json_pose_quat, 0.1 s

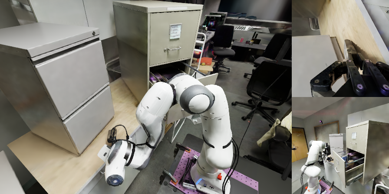R 540 168 70, 66 -62 -42, -31 29 -91, 19. Camera 72 529 839, 43 -67 -60, -84 -54 0
{"arm": {"position": [0.540, 0.168, 0.070], "rotation": [0.211, -0.333, 0.775, -0.494], "gripper": 0.019}}

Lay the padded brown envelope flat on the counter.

{"arm": {"position": [0.547, 0.171, 0.069], "rotation": [0.208, -0.325, 0.774, -0.502], "gripper": 0.060}}
